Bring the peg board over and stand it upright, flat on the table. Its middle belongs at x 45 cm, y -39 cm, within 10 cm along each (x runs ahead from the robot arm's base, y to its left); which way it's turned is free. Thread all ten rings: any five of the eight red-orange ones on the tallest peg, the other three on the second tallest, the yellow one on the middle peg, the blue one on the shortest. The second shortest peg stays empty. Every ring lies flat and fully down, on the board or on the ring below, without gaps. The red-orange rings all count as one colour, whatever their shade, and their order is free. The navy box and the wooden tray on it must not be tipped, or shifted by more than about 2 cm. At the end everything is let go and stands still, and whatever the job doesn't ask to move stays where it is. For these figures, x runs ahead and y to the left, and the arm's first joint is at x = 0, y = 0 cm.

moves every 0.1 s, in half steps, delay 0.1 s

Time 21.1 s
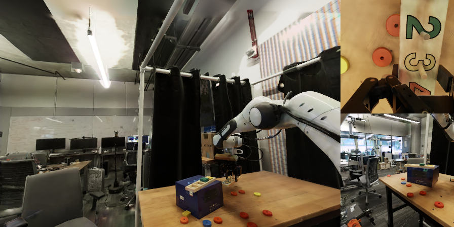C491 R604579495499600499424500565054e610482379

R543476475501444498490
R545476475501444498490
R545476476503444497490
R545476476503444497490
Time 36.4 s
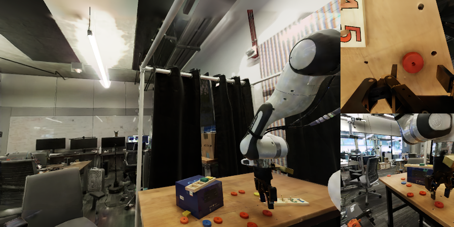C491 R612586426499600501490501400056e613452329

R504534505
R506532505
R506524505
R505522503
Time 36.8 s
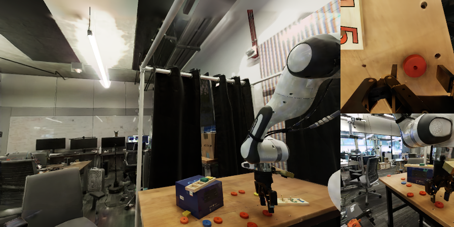C491 R612590426499600500490500400056e614452333

R505522503
R505522503
R505520503
R505516503
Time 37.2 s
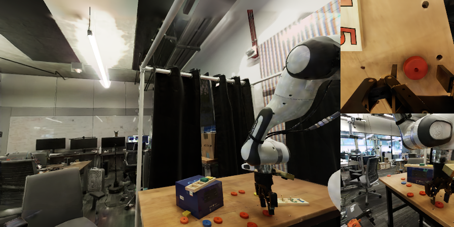C491 R612591426499600500490500400056e615453334

R505514503
R505510503
R505510503
R505508503
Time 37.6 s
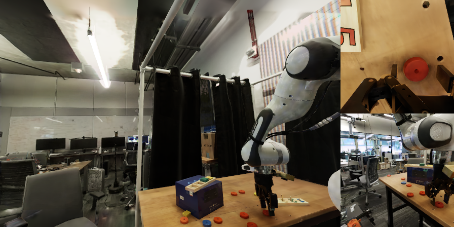C491 R612592426500600500491500400056e615453335

R503506503
R504504505
R502500506
R502498506
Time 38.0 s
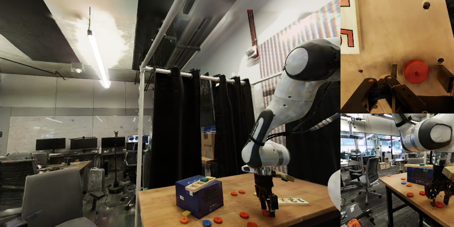C491 R613594426500600500491500400056e615453336

R501498504
hold
hold
hold
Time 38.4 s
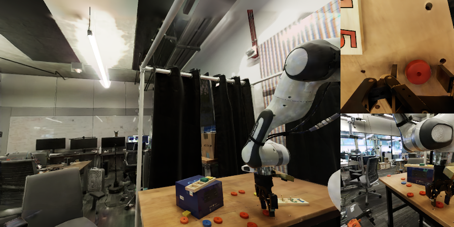C491 R613593427500600500491500400056e615453336

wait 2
R499500498500500500460
R499500498500500500460
R499500498500500500460
R498500499500500500460
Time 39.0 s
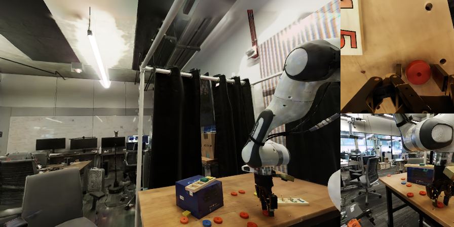C491 R613593427500600500490500400037e615453336

R498500499500500500463
R498500499500500500464
R498500499500500500464
hold
